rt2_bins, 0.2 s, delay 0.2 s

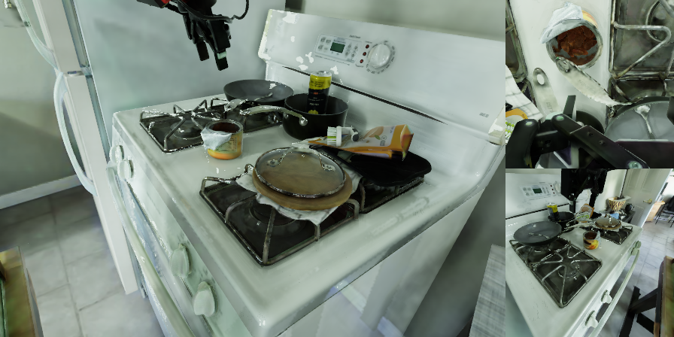R 569 211 194, 25 -2 -97, 9 100 0, 88. Camera 230 -361 348, 53 66 -53, 79 -61 4

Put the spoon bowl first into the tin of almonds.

0 130 130 128 128 128 128 0
